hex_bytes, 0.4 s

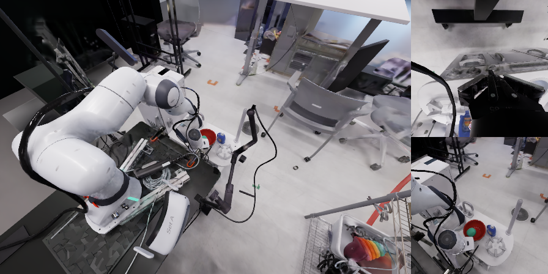R -61 1017 535, -1 99 16, -81 -10 57, 0. Camera 1035, 1 83 56, 100 -1 0

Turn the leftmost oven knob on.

80B7F8822800800800FFC
